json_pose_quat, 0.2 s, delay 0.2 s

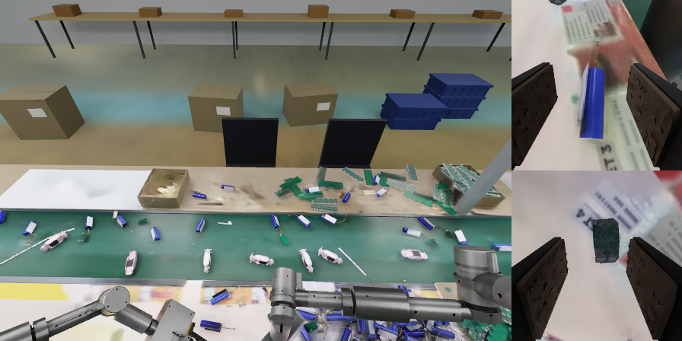R 263 -58 52, 0 0 -100, -67 74 0, 38. L 260 146 58, -21 -73 -65, -96 28 -1, 45. Base. Camera 83 0 890, 76 -1 -66, -1 -100 0
{"right": {"position": [0.263, -0.058, 0.052], "rotation": [0.001, -0.359, 0.933, -0.001], "gripper": 0.038}, "left": {"position": [0.260, 0.146, 0.058], "rotation": [0.333, 0.544, -0.728, 0.252], "gripper": 0.045}, "base": [0.000, 0.000, 0.000]}

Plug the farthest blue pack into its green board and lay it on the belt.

{"right": {"position": [0.259, -0.055, 0.048], "rotation": [0.002, -0.370, 0.929, -0.002]}, "left": {"position": [0.260, 0.145, 0.057], "rotation": [0.333, 0.543, -0.729, 0.252], "gripper": 0.043}}
